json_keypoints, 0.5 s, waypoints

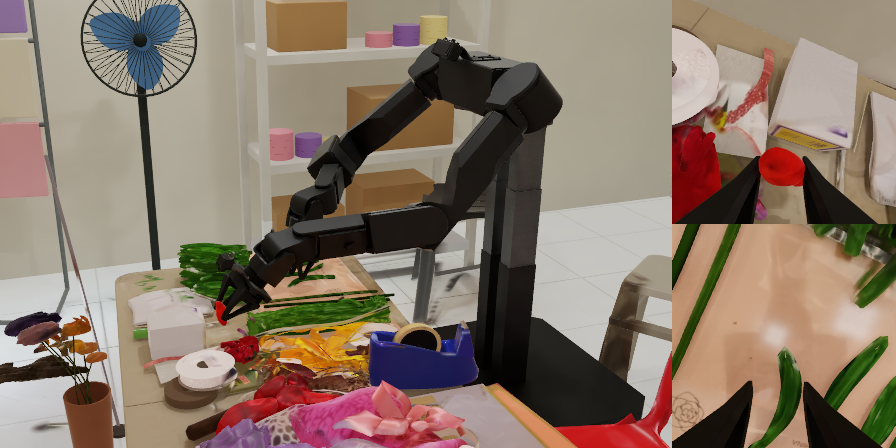R 466 -28 40, 18 8 -98, 34 -94 -1, 39. L 699 209 86, 72 -4 -70, 20 -95 26, 32. Camera 985 1688 821, -32 -88 -34, -94 34 0
{"right": {"points": [443.5, -37.4, 157.8, 455.8, -0.5, 40.5, 475.6, -56.0, 39.9]}, "left": {"points": [612.9, 213.4, 169.1, 704.1, 184.3, 92.2, 693.8, 233.5, 78.9]}}

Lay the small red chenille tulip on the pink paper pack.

{"right": {"points": [416.3, -88.6, 205.3, 451.1, -50.8, 92.8, 466.1, -108.3, 93.9]}, "left": {"points": [612.9, 211.6, 170.1, 703.4, 187.2, 92.4, 695.4, 226.8, 81.9]}}
